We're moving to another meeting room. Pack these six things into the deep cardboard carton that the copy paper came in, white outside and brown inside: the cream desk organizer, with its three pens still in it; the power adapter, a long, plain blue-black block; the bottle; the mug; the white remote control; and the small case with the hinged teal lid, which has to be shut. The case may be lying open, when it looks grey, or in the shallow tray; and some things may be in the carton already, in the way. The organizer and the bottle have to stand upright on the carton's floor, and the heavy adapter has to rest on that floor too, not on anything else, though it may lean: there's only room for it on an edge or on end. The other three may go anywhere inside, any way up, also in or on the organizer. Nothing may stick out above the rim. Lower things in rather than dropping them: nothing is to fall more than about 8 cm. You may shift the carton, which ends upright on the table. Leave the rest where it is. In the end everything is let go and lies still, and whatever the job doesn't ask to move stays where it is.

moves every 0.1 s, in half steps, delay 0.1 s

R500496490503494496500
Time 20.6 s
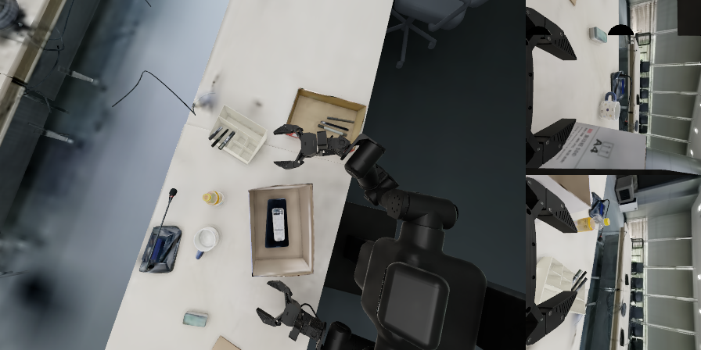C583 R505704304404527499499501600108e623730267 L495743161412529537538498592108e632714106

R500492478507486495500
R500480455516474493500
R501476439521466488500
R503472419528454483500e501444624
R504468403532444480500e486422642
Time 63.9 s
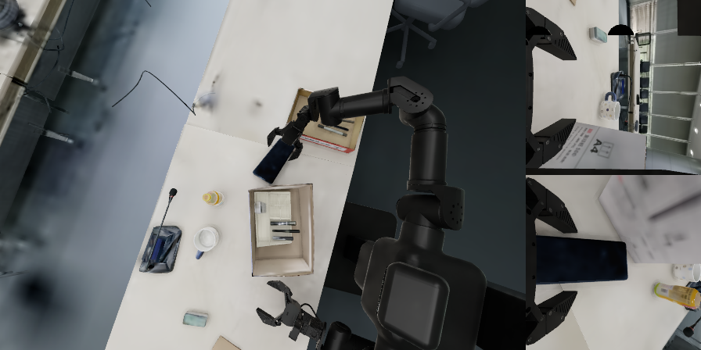C583 R518758306466582453418500558107e615660324 L495743161412529537538498592108e632714106

R497532485
R496526489
R496524489
R498514491
R500506498
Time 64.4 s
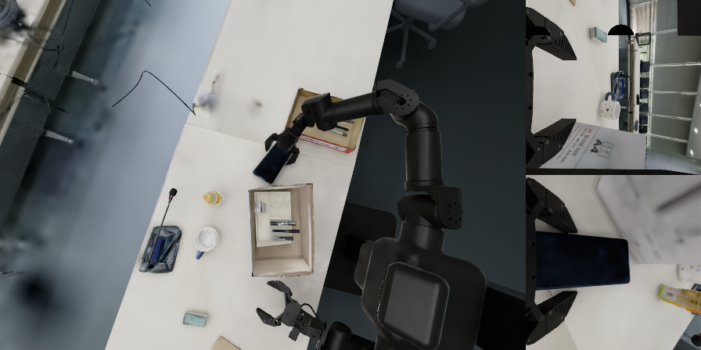C583 R516764303467582453418500557107e609660324 L495743161412529537538498592108e632714106

hold
hold
hold
hold
R500500498500500500460
R500500498500500500460
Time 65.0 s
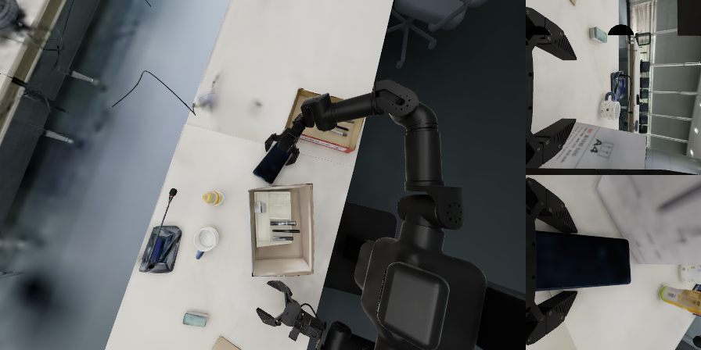C583 R516764304467582453418500558104e609660324 L495743161412529537538498592108e632714106

R500500500500500500460
R500500500500500500460
R500500500500500500460
R500500500500500500460
hold
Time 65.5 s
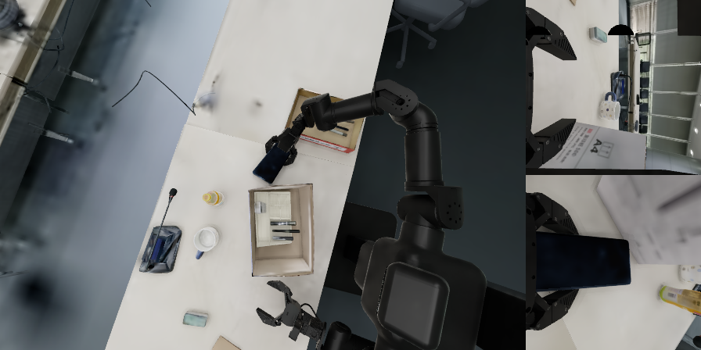C583 R516764303467582453418500558095e610660324 L495743161412529537538498592108e632714106

hold
R500488500
R500476500
R498448502499498504490
R490426500499498508490
R480398507501492518490
R480380510501484527490
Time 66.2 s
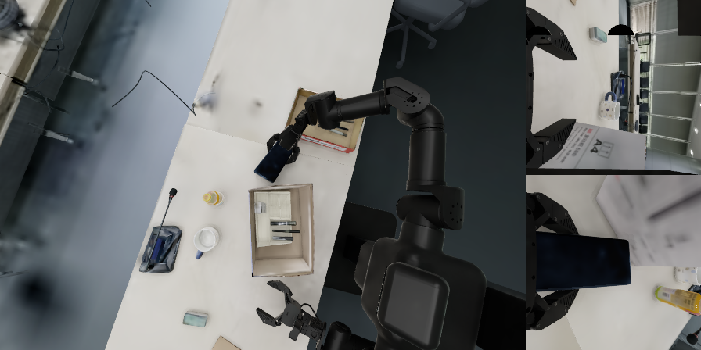C583 R518754304467582453416498555095e617660324 L495743161412529537538498592108e632714106

R477362516503478537490
R477352516506474546490
R479348512507470552490
R484348509510468553490
R488352500514468556490
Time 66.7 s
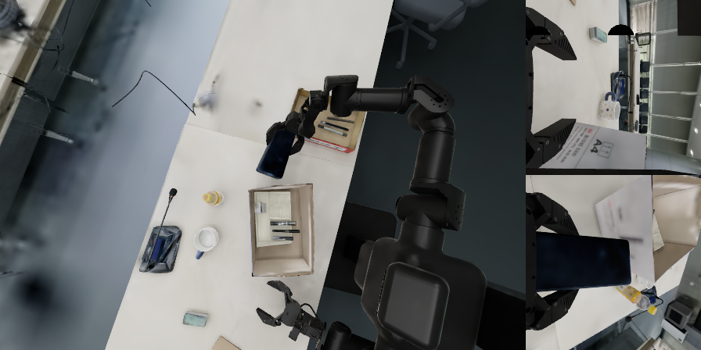C583 R515720307452570447412463531095e629664323 L495743161412529537538498592108e632714106

R488352486517464560490
R495368460519460563490
R498380445521460563490
R504400415523456561490
R503410397527452562490
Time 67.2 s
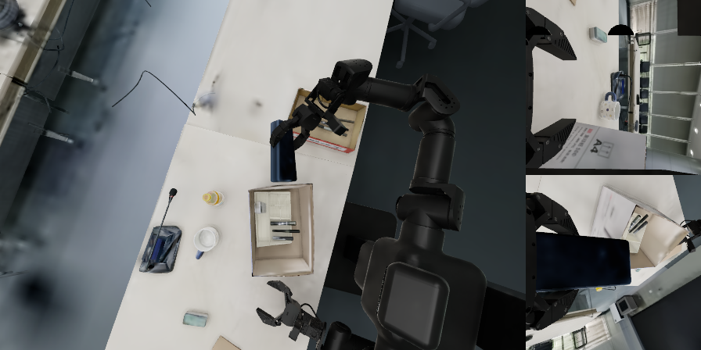C583 R514691295441551438440420492095e630663323 L495743161412529537538498592108e632714106

R508424379527448560490
R512434372526448558490
R512446368525448553490
R515448366527446554490
R515450364527444554490
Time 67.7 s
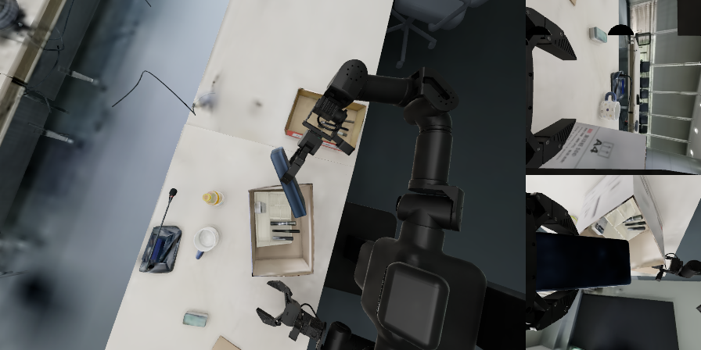C583 R517678263450540423498411455095e619654324 L495743161412529537538498592108e632714106

R517452363525442553490
R517460363525440553490
R518466361525438553490
R519472363523438553490
R521476366523438553490e416454470
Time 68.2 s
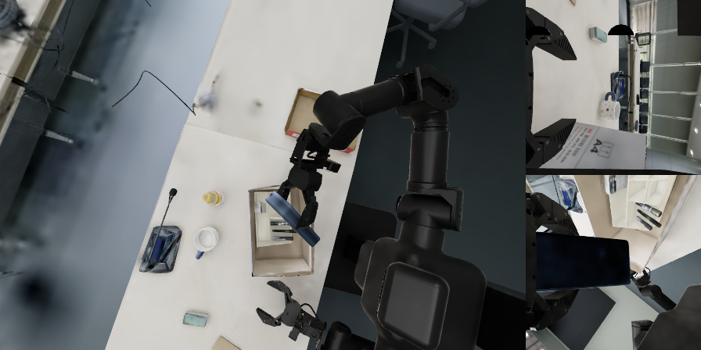C583 R520670230476541412562437454095e603639320 L495743161412529537538498592108e632714106

R522482370521438551490e411458463
R523482368519436552490
R520494382517442548490
R520498394514446543490
R515508417512458533490
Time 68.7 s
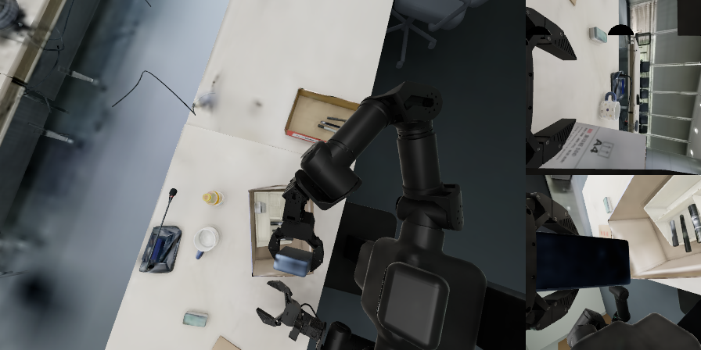C583 R525669200502553415597479489095e584629310 L495743161412529537538498592108e632714106

R512514433509466526490
R505518462503480517490
R503520482499492506490
R501512496
hold
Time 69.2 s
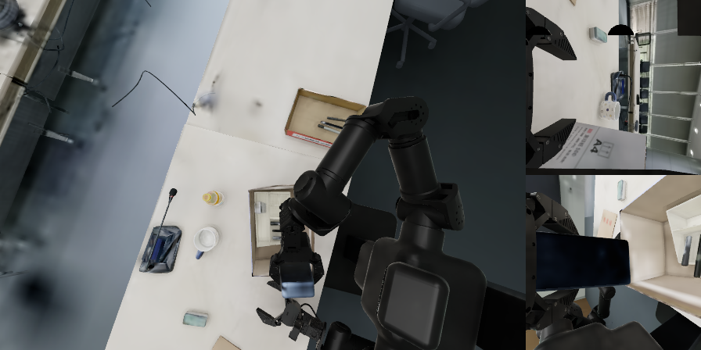C583 R527675192509557418599491504095e576627304 L495743161412529537538498592108e632714106

R498494498
R498494498
R498494498
R498494498
R498496500
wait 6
R500514498
R500528498
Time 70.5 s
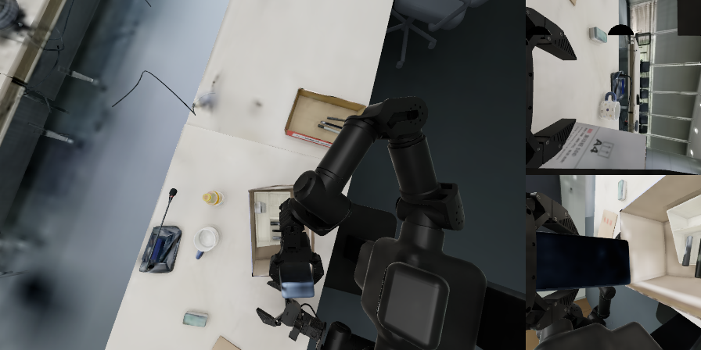C583 R526674191508557418600492504095e575628305 L495743161412529537538498592108e632714106

R502560498
R502582498500498500490
R506596499
R508600500
R508604500
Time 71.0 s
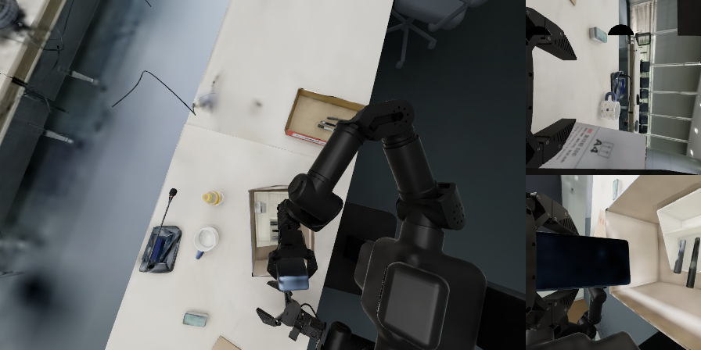C583 R525692191507557418600494505095e572636306 L495743161412529537538498592108e632714106

R508604500
R510604500
R511604498
R511600498
R508598500
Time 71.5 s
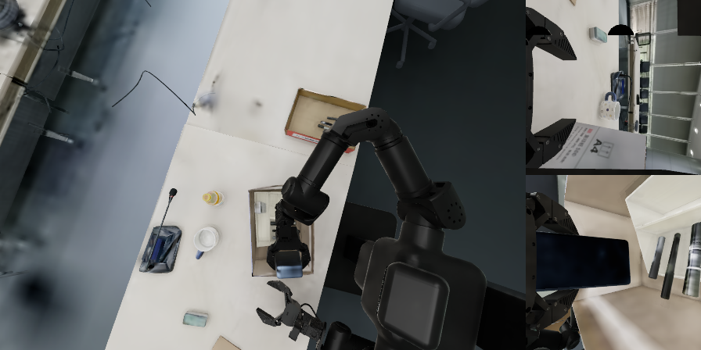C583 R525716191507557418600494505095e569646306 L495743161412529537538498592108e632714106

R509578498e484528489
R509560498e486520489
R508544500
R506538499
R509534498
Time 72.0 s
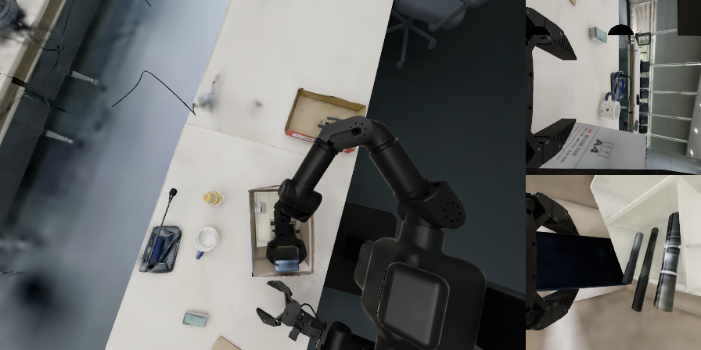C583 R525730191508557418600493505095e566653304 L495743161412529537538498592108e632714106

R507530497
R509520498
R507510497
R507504497
R507504497
